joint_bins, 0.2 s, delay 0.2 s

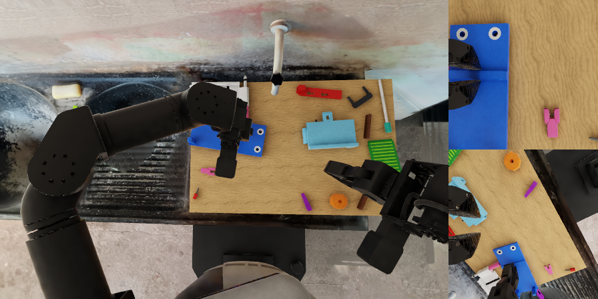R joints 62 -90 -79 -144 -11 -7 76, 304 -190 265, 18 32 -93, 45 81 37, 21. L joints 77 159 61 -89 -9 -30 -60, 420 28 61, 1 0 -100, 18 98 0, 14. Camera 281 -5 890, 12 9 -99, 1 -100 -9

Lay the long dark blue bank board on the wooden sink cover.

128 128 128 128 128 128 128 62 131 127 131 128 126 128 126 0
